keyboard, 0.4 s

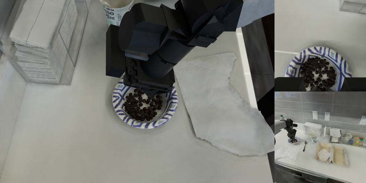R 37 484 247, -42 91 -3, -6 1 100, 19. Camera 544, 1 89 45, 100 -1 0

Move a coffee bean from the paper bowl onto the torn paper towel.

> a11 f20 s2
